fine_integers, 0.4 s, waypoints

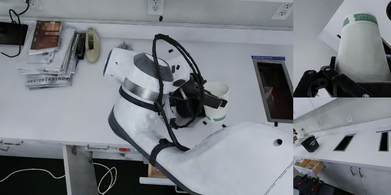R 488 188 280, -3 -88 -48, 76 29 -58, 82. Camera 227 397 792, 45 0 -89, 1 -100 0
48842,18764,28044,10265,21678,-13072,8184

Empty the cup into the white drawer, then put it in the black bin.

51815,20883,27572,14147,20233,-9940,8207
